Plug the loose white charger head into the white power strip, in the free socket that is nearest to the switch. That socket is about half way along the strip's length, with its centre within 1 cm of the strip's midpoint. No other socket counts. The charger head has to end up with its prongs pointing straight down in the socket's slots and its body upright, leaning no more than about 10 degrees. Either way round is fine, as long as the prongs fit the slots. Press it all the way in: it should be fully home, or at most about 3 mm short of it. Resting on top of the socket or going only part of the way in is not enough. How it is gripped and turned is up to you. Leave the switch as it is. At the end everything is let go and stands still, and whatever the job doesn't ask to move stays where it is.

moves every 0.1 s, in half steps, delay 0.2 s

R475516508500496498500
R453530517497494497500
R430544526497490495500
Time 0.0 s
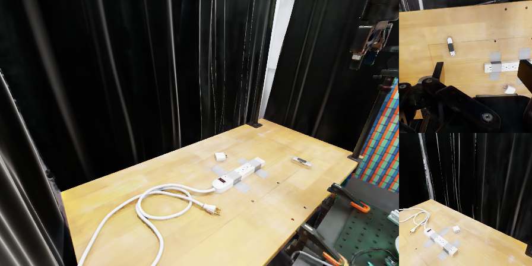C526 R614519394507600506417509445088e642443276

R438538526497494495500
R435542529497494495500
R431544532495494495500
R422546534495492495500
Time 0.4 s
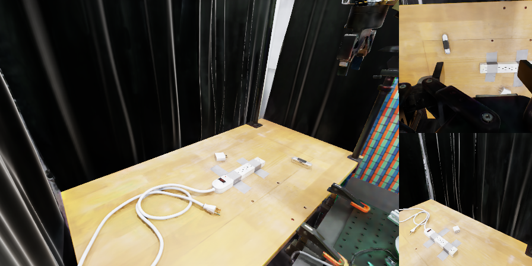C526 R605525397509599506421511440088e641441281

R437532531497494495500
R434534533497494495500
R428536537497494495500
R421542539494492493500
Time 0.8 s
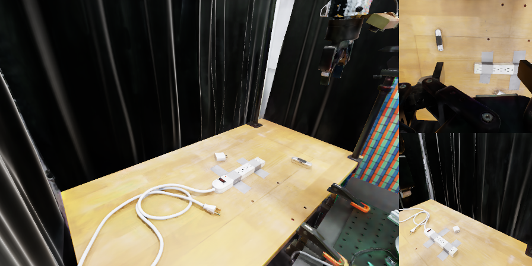C526 R597531399512599504425512436088e636438290

R436534533495496495500
R432538536495494495500
R429540539495494495500
R419544539494492493500
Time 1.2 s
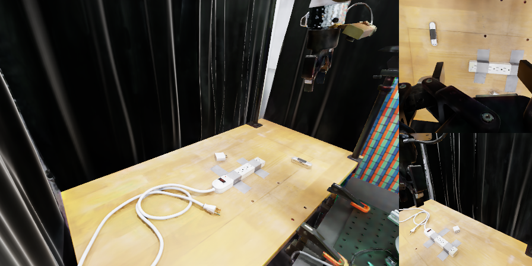C526 R588537403515599503428513432088e630436299

R434534533497494495500
R430538534497494495495
R426542537497492495495
R419548539494490493500
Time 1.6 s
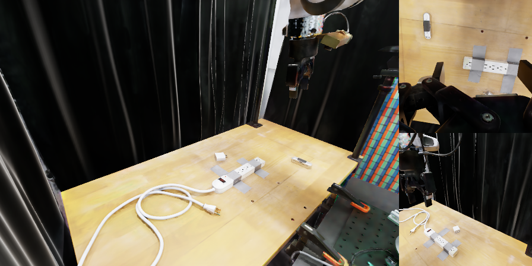C526 R578543406519598502432514428087e624435308

R434538533497494495500
R432542536495494495500
R429544539496492493500
R421550542496490493500
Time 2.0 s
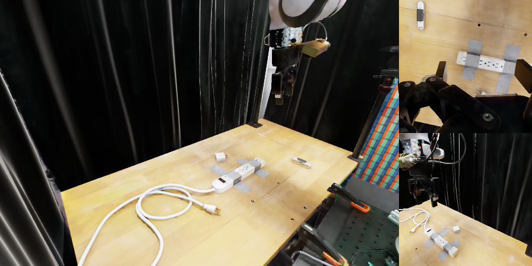C526 R568550409522598501438515423083e615436318

R434540535497492495500
R433544538496490493500
R431546540496490491500
R424550544495486489500
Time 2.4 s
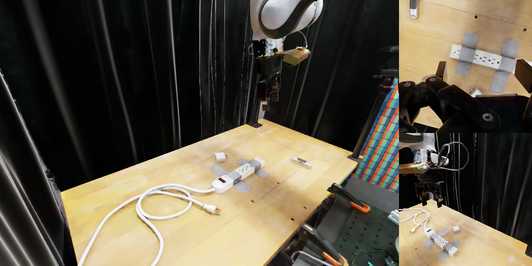C526 R560556412524597500442514420083e608439326

R441540536498488490500
R441544538495488489500
R441546538495486487500
R434548542495484485500
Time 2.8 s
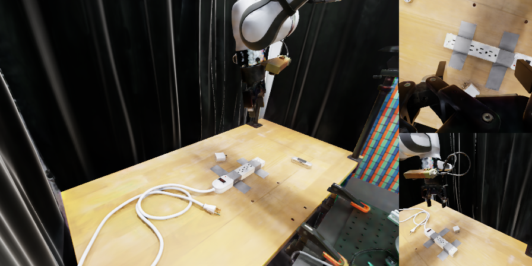C526 R550564416528596500447515416083e599444335

R448538532495486487500
R444542535493484487500
R442544536493482485500
R436550541492480483500
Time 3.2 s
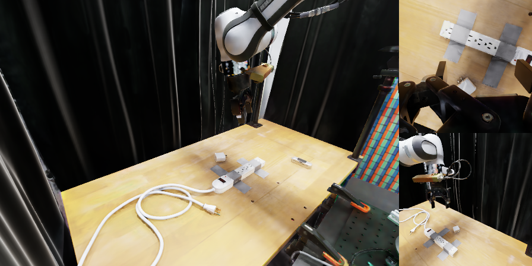C526 R541571419532595500454515413083e591450342

R448540534493484487500
R444546535493484485495
R445548537493480485495
R437554541492478483500
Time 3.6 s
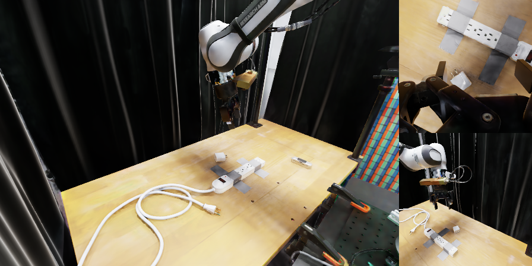C526 R534578422536593499461515409082e584458347

R448542534493482485500
R447548537492480483500
R445554539492478483500
R440562542492474481500
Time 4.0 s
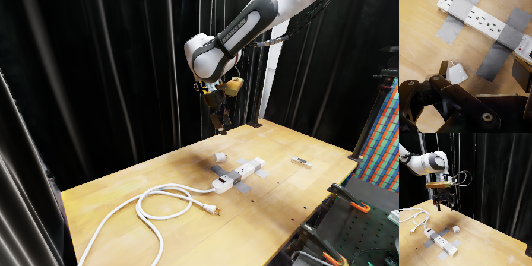C526 R527585425541591500470513405078e576468352

R453548535493480485500
R453556535492478483500
R453560537491474479500
R453558537491472479500
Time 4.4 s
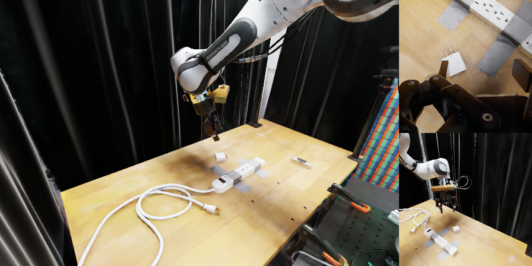C526 R520595429548588502484511402078e568483356

R457564536491470479500
R465564535491470479500
R473558533492472481500
R478540532495480485500
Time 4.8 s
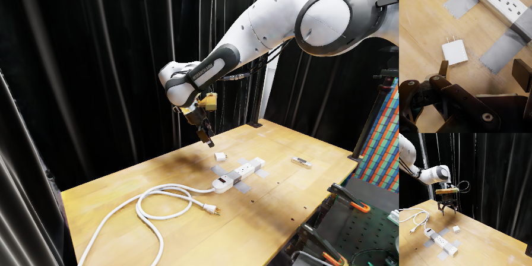C526 R515603431555584504497507400078e563497358

R486532528495482487500e483626496
R494524526497484488500
R497520521498486490500
R498516519498488492500
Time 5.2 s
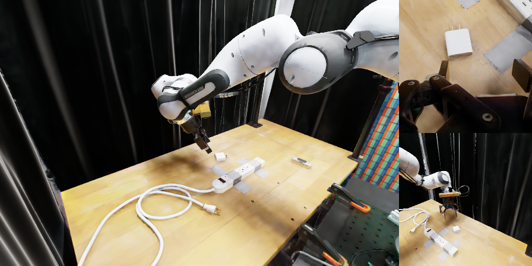C526 R513610433559580506507502400078e560513358

R500512516500488492500
R500510516500488492500
R501510514500488492500e502586489
R501510512500488492500
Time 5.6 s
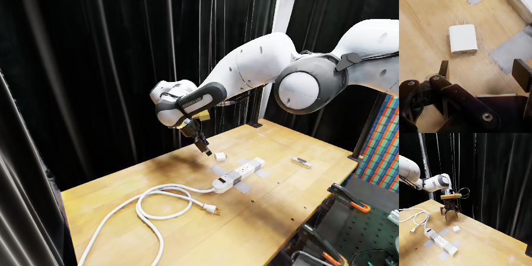C526 R513613435561579507512500401078e559522357

R500508508499494496500
R504504509
R507498511
R504494509
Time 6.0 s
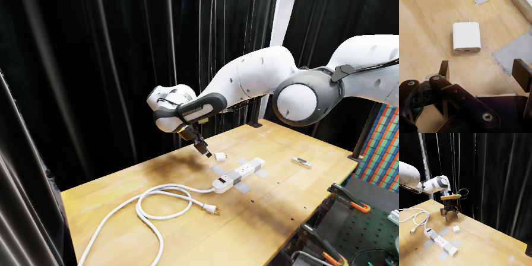C526 R513615435563577511517500401078e559528357

R504494507
R501494506
R499496504
hold
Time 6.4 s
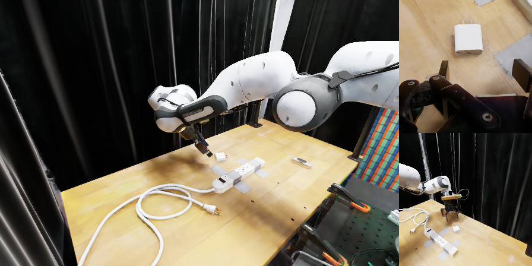C526 R514615436563577510517500401078e560531356

hold
hold
hold
hold
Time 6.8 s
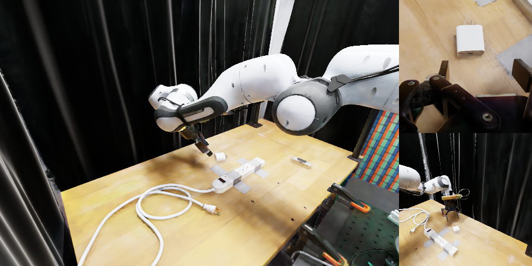C526 R514615436563577511517500401078e560533356

hold
R518510506501498494500
R538522514503496487500
R551534517503494485500
R554538521505494485500e505478513
R548536520503494487500e505474513
R533522517503496493500e503470512
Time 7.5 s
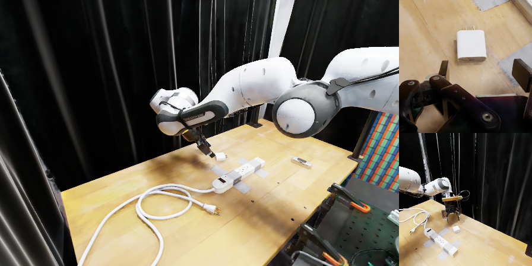C526 R520620438568573512519499402078e560534356

R523514513502498498480
R518512514502500500480
R517512511500500502482
R515514511503500503492e504458516
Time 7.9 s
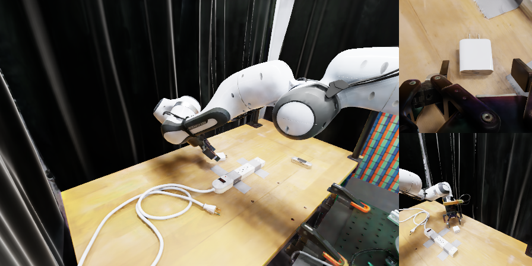C526 R523623439570570514520499402067e561534357

R514516509
R514514507e503460514
R513510505e503464512
R511506504
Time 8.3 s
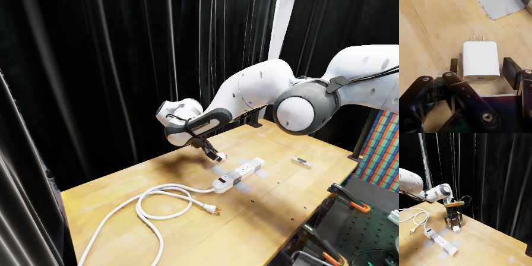C526 R525625440570570514521499402058e562533358

R507502503e499472506
R505498503e499474506
R505498503e499476504
R505498503e499478504
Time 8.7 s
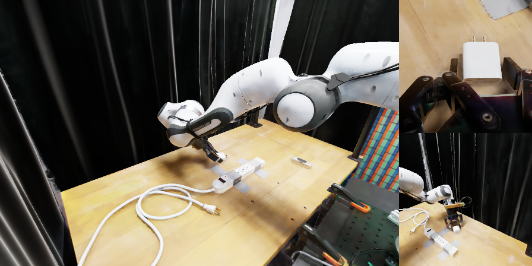C526 R526626440570570514521499402058e562531359

R505498503e499478504
R508498500e501482504
R513504495e500490502
R516514488e500500500
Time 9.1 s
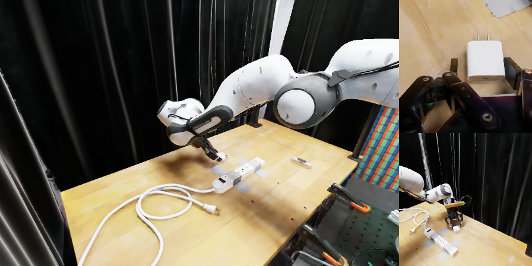C526 R525624442568572516520502402058e562529360

R513520487
R509518488e499514496
R505510493
Re499516496
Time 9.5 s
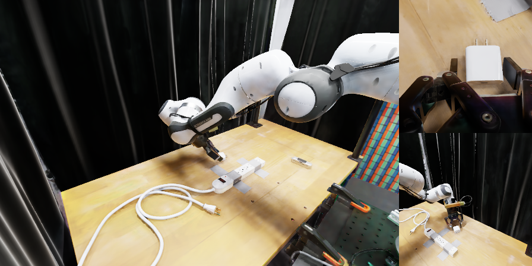C526 R527626441569571515520501402058e562527360

R497498503e499516496
R497496503e499516496
R497496503
R496498501e499516496
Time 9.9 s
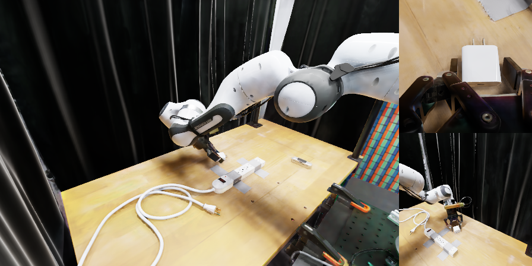C526 R527626441569571514520501402058e562526360

R496500501498500500460e502518498
R498500500498500500460e502518498
R498502498498500498460
R500504498498500498460
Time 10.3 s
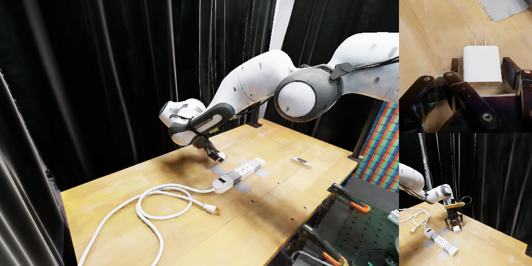C526 R526626441569571515520501402047e562527360

R501504496498500498460
R501504496498500498460
R501504496498500498460
R502504498
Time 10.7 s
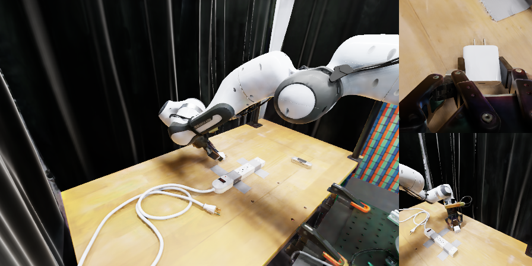C526 R526625441569571514520501402042e562528360

R502504500
R502504500
R502504500
R502504500
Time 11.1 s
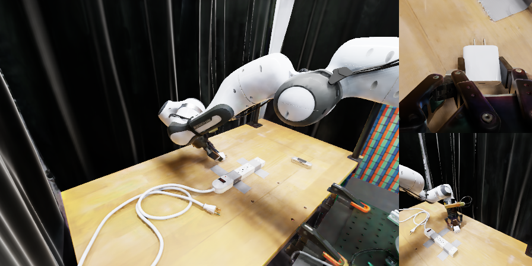C526 R526625441569571514520500402042e562529360

R502504500
R502504500
R502504500
R502504500
R502504500
R502504500
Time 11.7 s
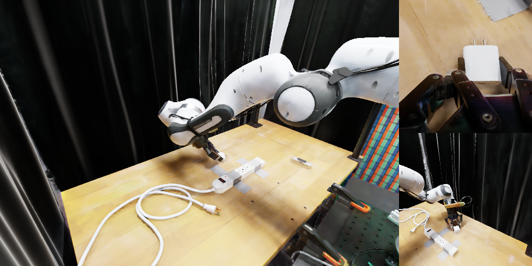C526 R526625441569571514520500402042e562526361

R502504500
R502504500
R502504500
R502504500
R502504500
R502504500
R503476497496498509490
R505446493493496516490
R509426486486492530490e543282535
R514406478481490541490
R532394460477490544490
R555400434473488543490
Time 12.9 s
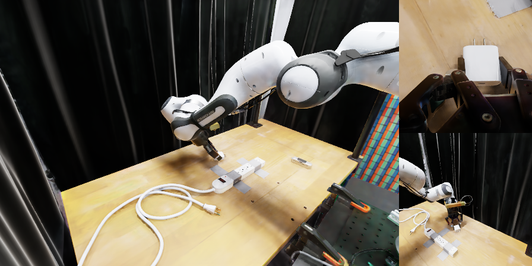C526 R522619445555582514524500403042e568510365

R576428403468486540490
R589454379465484537490
R583480389472488523490
R573472406478488528490
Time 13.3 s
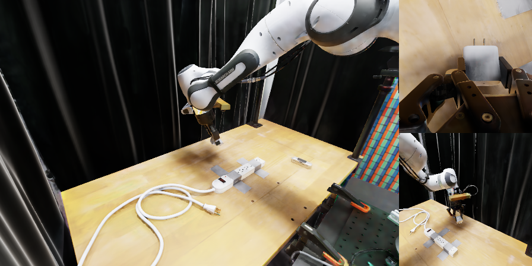C526 R525608440534594505531494405042e580487368

R556456424481488535490
R552444431481488543490
R559438435480488548490
R563442436480488548490
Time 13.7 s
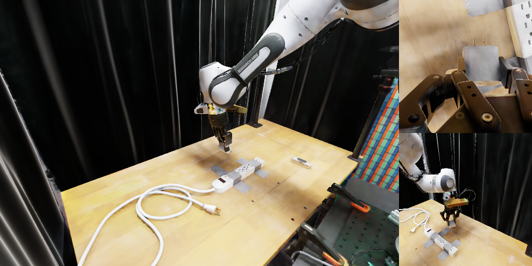C526 R530607429516599495539489409042e594473369

R565450436480488548490
R563462436480488548490
R560472437482488547490
R554482441482488547490
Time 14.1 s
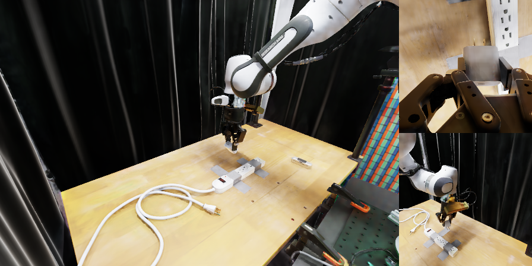C526 R535602422494599484547489412042e608466368

R551490445482488547490
R546498449482490547490
R537508455480490548490
R528518461479490550490
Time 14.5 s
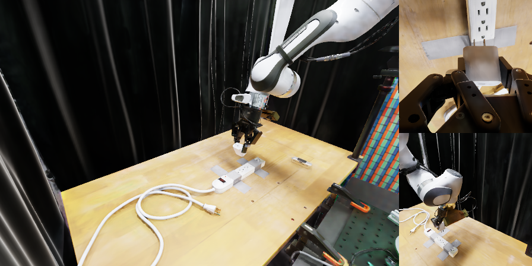C526 R542600414472592472556492417042e625465369

R519524467478490548490
R512522473482494537490e571558525
R505522478484496528490e548550520
R500518484488496519490
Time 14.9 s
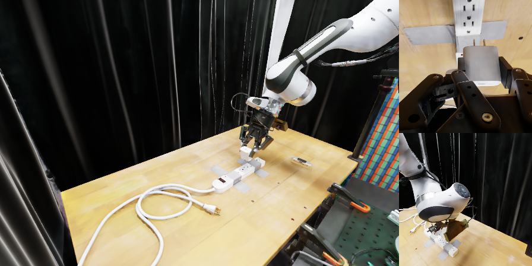C526 R547603409453580462561499421042e639472372

R499514488489494515490
R504514489491494512490
R508514492491496512490
R512518491491498512490
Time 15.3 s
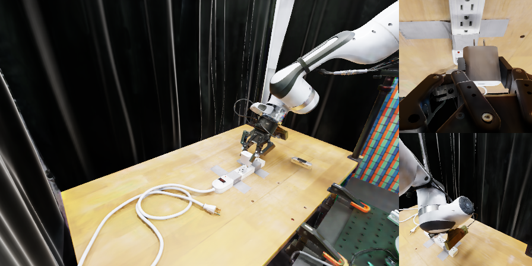C526 R545606407448575459563501422042e644478375

R514516491490498509490
R513512493491498506490
R513506493493498504490
R513504495
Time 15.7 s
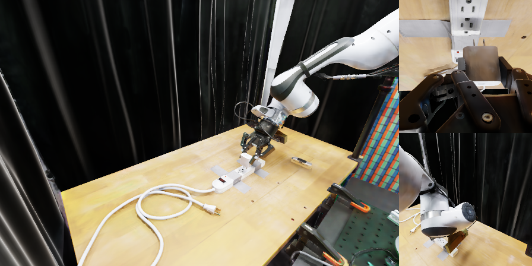C526 R545608407445571457563502423042e646481376

R513502493
R515502493
R513504495
R514504497
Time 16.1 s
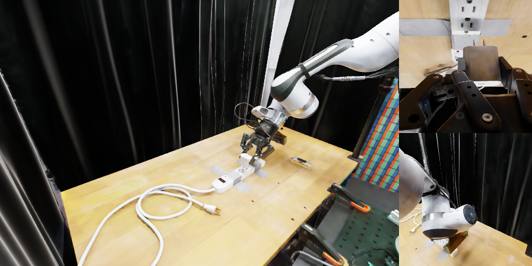C526 R546608406444570455564502423042e647482376

R510504498
R506500499
hold
hold
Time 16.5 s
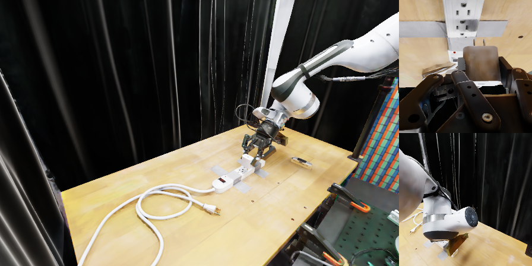C526 R547608406444569455564501423042e647482376

hold
R495504505503500497490
R488506509
R484510512505502497490
R481514515505502497490
R481516517505504497490
R480518521506506499490
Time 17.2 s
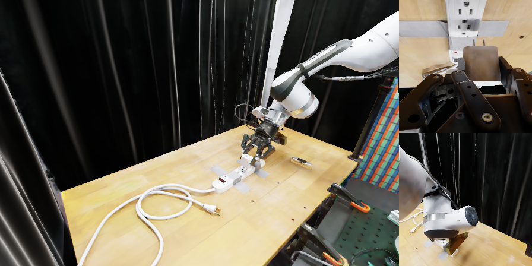C526 R545608407445570455565502424042e645482377

R480520521506506499490
R482518519506506499490
R485516514504506499490
R486514511502506500490
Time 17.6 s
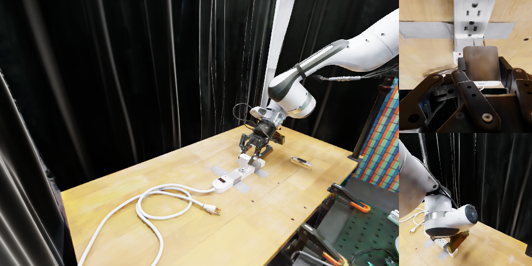C526 R544609408445571456565503424042e644482377

R488514509502506500490
R490514509502506500490
R490514509502506500490
R489512507
